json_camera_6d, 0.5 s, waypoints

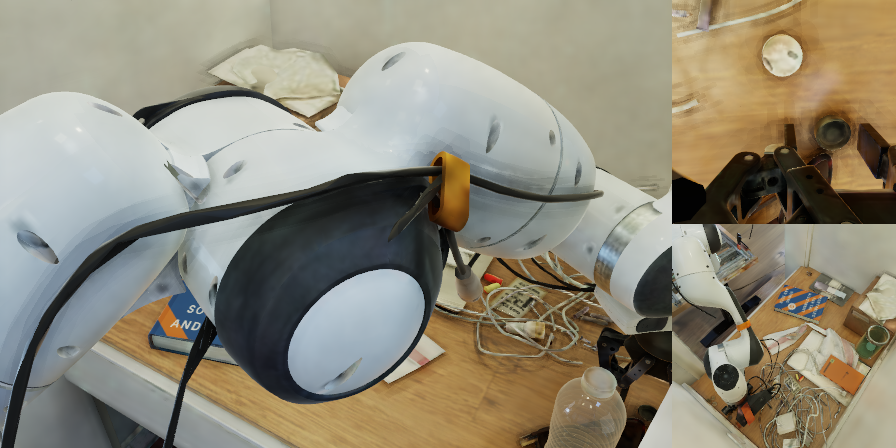R 375 223 757, 5 82 57, 83 28 -49, 49. Camera 662, 0 -78 -62
{"arm": {"position": [0.375, 0.223, 0.757], "rotation": [0.561, -0.495, 0.663, 0.826, 0.284, -0.487], "gripper": 0.049}}

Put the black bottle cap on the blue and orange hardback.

{"arm": {"position": [0.382, 0.224, 0.760], "rotation": [0.539, -0.515, 0.666, 0.839, 0.264, -0.476], "gripper": 0.049}}
